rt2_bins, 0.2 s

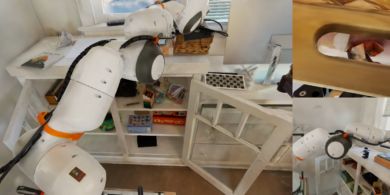R 838 -383 445, 62 -5 -79, -4 100 -9, 21. Camera -186 -253 853, 76 12 -64, 10 -99 -7

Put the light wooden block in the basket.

0 128 128 128 128 128 128 255
